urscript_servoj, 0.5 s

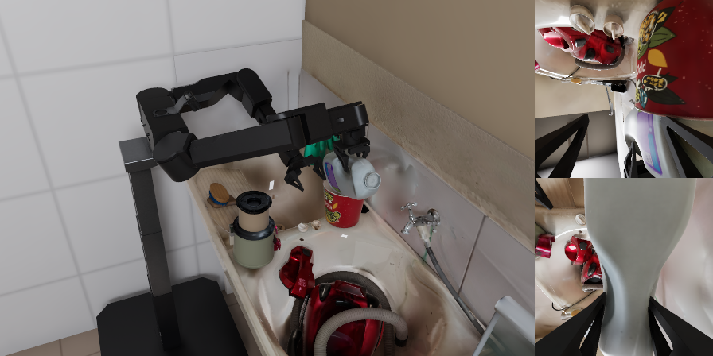R joints -118 36 128 -54 -86 76 64, 534 -350 554, 9 -14 -99, 99 -4 10, 51. L joints -87 -179 61 81 -86 -1 -2, 460 -221 424, 21 -88 -42, 98 20 6, 99. Camera -212 -1445 1393, 31 76 -56, 93 -38 0
servoj([-2.0622, 0.6322, 2.2341, -0.9361, -1.5047, 1.3334, 1.1225]) # right
rq_move(124) # right
servoj([-1.5208, -3.1311, 1.0692, 1.4062, -1.4932, -0.0119, -0.0434]) # left
rq_move(3) # left

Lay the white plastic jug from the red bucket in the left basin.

servoj([-2.0595, 0.6329, 2.2272, -0.9406, -1.4999, 1.3551, 1.1207]) # right
rq_move(228) # right
servoj([-1.5470, -3.1266, 1.0958, 1.3961, -1.5244, -0.0326, -0.0321]) # left
rq_move(2) # left
